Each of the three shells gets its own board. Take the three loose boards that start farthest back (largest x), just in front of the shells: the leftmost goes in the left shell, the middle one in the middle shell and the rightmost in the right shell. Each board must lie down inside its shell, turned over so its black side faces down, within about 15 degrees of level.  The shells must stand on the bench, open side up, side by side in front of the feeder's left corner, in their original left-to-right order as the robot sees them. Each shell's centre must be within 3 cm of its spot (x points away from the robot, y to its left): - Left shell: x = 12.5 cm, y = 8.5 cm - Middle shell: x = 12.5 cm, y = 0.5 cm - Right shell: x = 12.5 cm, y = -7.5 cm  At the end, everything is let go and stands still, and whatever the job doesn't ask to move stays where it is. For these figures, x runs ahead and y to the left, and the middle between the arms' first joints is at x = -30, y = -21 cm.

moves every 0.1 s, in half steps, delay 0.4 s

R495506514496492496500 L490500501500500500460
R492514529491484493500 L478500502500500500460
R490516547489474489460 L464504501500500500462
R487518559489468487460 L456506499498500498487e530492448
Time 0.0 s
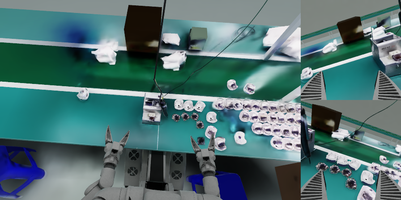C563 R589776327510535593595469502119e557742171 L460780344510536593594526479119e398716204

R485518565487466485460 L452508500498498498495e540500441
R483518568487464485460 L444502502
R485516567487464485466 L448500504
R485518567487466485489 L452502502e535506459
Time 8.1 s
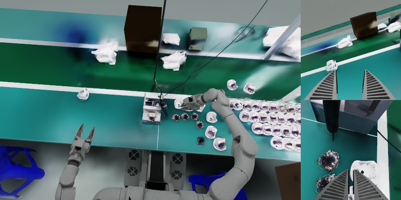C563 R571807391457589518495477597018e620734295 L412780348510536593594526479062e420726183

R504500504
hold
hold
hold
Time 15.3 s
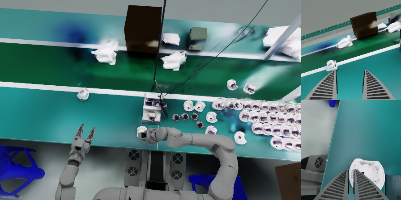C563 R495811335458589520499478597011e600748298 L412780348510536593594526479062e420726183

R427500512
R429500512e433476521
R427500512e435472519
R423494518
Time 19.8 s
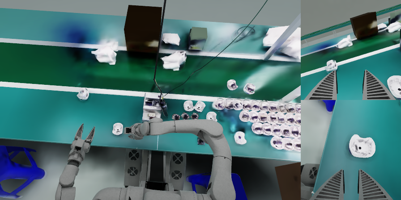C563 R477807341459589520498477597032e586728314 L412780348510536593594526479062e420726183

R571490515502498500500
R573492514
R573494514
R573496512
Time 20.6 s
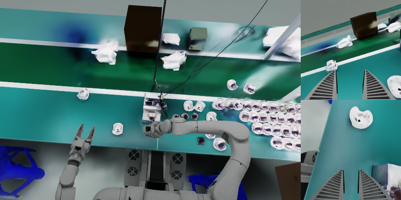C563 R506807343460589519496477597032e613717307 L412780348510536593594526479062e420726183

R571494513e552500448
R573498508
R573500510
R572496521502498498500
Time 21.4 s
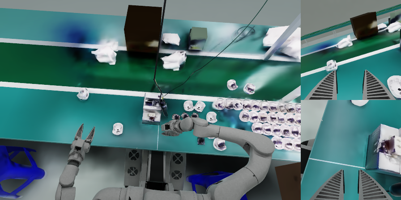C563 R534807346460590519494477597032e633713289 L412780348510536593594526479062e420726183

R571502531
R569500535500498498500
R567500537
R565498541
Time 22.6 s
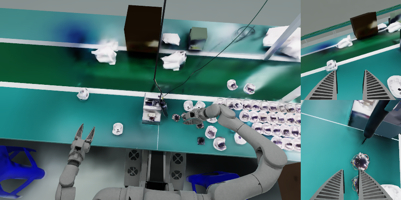C563 R573806366461590519492477597032e640713278 L412780348510536593594526479062e420726183

R539512531
R532508528
R517502519
R513502513
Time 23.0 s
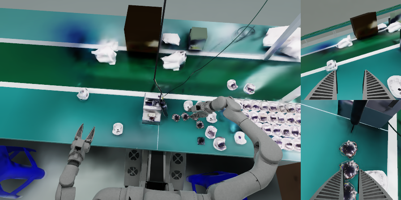C563 R583804377462590519492476597032e637714283 L412780348510536593594526479062e420726183

R513502515500496498500
R513502515
R511502513
R511502509
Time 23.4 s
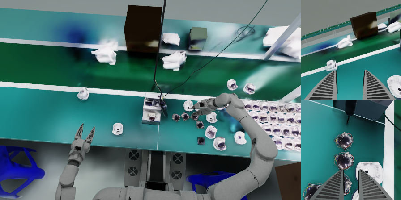C563 R589805382462591518492477597032e634716287 L412780348510536593594526479062e420726183

R509502507
R507502508
R507502508
R507502508
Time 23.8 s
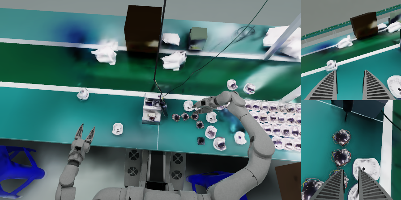C563 R591805385462591518490477597032e633717289 L412780348510536593594526479062e420726183

R504502504e497490508
Re498490504
R497492508
R496494506
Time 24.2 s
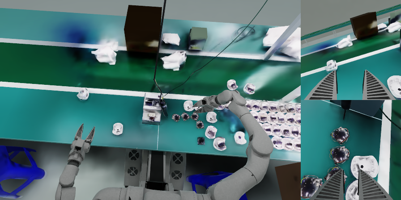C563 R593805386462591518490477597032e632717290 L412780348510536593594526479062e420726183

R496496504
R496496504
R496496502
hold
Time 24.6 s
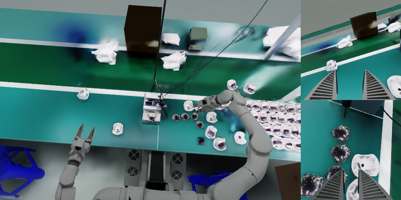C563 R594806386463591517490477597032e631716291 L412780348510536593594526479062e420726183

hold
hold
hold
R490524507500496500500
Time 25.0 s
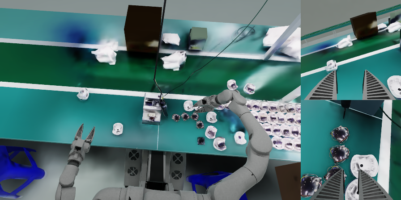C563 R594806387463591518490477597032e631716291 L412780348510536593594526479062e420726183

R481548514500492500500
R475564510500492500500
R474562506500494498500
R486544501
R494528500
R500522500
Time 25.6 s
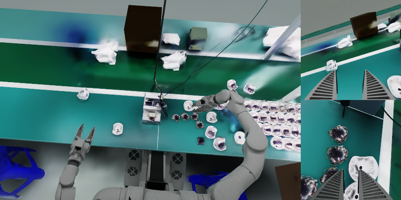C563 R591810389462591517487476596032e628719294 L412780348510536593594526479062e420726183

R500516500
R504510498
R506506498
R506504498
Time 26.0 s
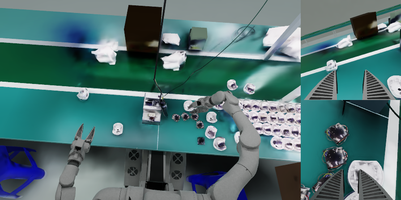C563 R588817390462591516485476596032e624722297 L412780348510536593594526479062e420726183

R506506498500498498467
R506506500500498498467
R504504500500500500486
R502502498498500500490
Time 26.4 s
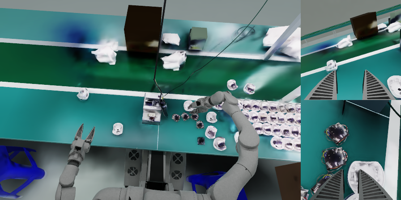C563 R587818390462591516485477596032e624723297 L412780348510536593594526479062e420726183

R502502498500500500490
R500502498500500500490
R502492498
R504480500
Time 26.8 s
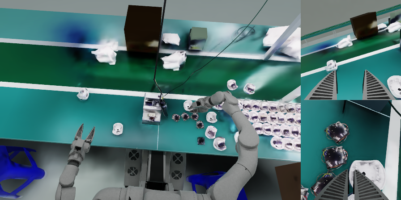C563 R588818390462591516485476596010e623723297 L412780348510536593594526479062e420726183

R502458500
R500444502
R500460504
R500482504
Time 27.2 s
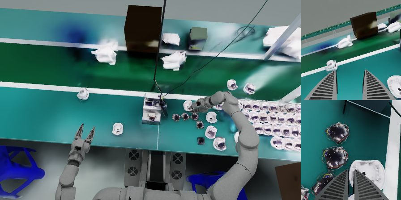C563 R587818390462591516484477596010e624723297 L412780348510536593594526479062e420726183

R498494502
R498494500
R496494500
R496494502
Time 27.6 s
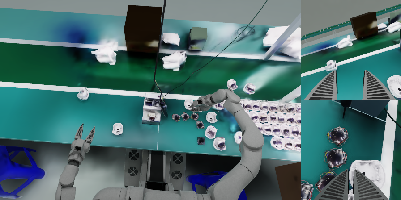C563 R588811390462591516484477596010e626719296 L412780348510536593594526479062e420726183

R498496502
hold
hold
hold
hold
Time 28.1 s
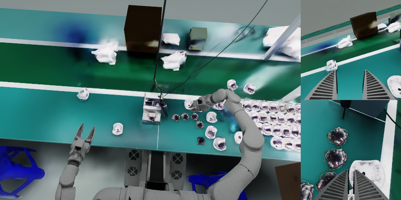C563 R588811390462591516484477596010e626719296 L412780348510536593594526479062e420726183

hold
R486500477
R473500456
R469502440
R471502438500504498490
R473502440
R473502440500504498490
R471504438500506498490
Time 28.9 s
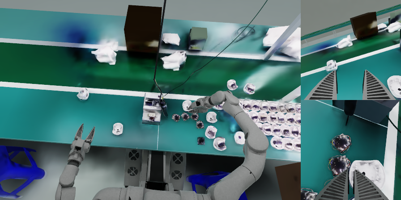C563 R583810384461591516485477596010e630717292 L412780348510536593594526479062e420726183

R471504440500506498490
R471502440502506498490
R467502438502506498490e519510458
R469504438500506498490e515512463
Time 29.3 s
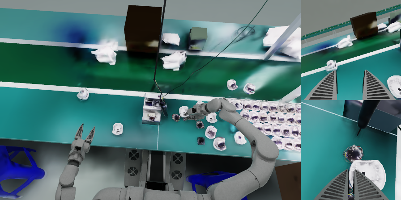C563 R575810372461591516487477597010e636715284 L412780348510536593594526479062e420726183

R469512434498506500490
R465508435500506500490
R461506437500506500490
R457506437498506500490
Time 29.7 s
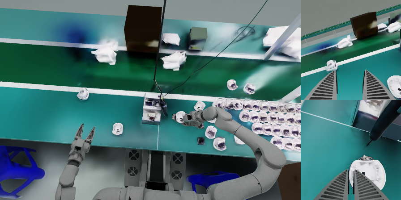C563 R568809361463591519491476597010e640714277 L412780348510536593594526479062e420726183

R453506439498508500490
R453506443498506498490
R448506450500506498490
R438502457
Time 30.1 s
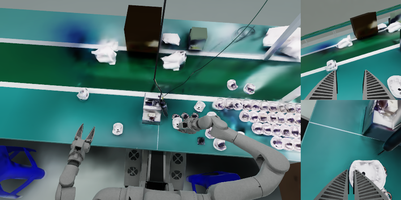C563 R560809349463591521495476597010e642715272 L412780348510536593594526479062e420726183

R438504457500504500490
R435504465498504500490
R430506471498504498490
R430506475500504498490e452542558
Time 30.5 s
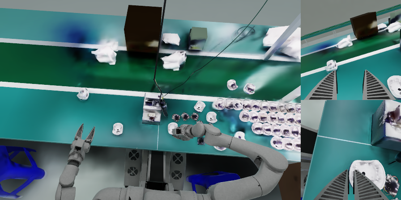C563 R550810340465591522500476597010e641716274 L412780348510536593594526479062e420726183

R428508479e446546556
R426514480496502500490
R427508494
R427508496
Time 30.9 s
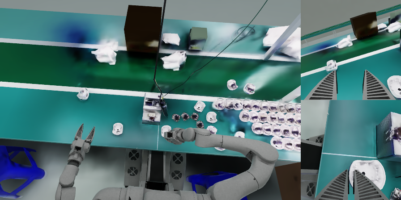C563 R537809335466591524505476597010e635720284 L412780348510536593594526479062e420726183

R426508498
R428508500e432506549
R426506500e431496547
R423494514
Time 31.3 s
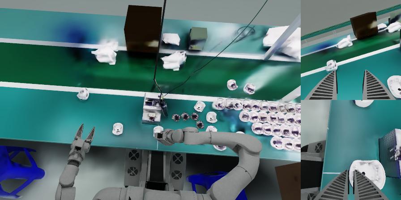C563 R523809334466591524507477597010e623728295 L412780348510536593594526479062e420726183

R425496512
R427502510
R424504508e428486534
R426502508e432474531
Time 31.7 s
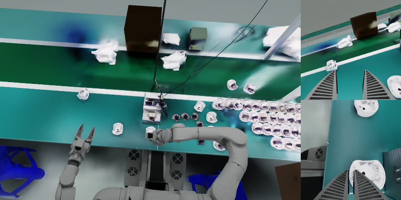C563 R509810334466591523507478597010e609730304 L412780348510536593594526479062e420726183

R425494520
R423498518
R427504512
R433520511e439478513
